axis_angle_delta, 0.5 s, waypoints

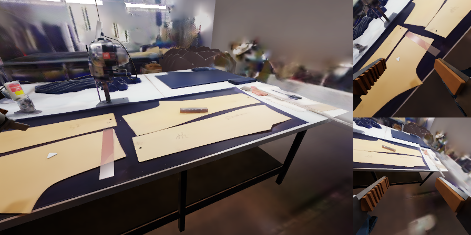R 337 -488 393, 90 0 -44, 14 -95 29, 68. L 415 403 318, 72 -1 -70, -36 -86 -36, 68. Base. Head 0 28. Camera 95 -1 497, 88 1 -48, 1 -100 0

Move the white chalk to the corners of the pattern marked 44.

right position: 0.0 0.0 0.0
left position: 0.0 0.0 0.0; rotation: -0.72 0.01 0.69 0.1
base: 2.5 -0.5 -1.5
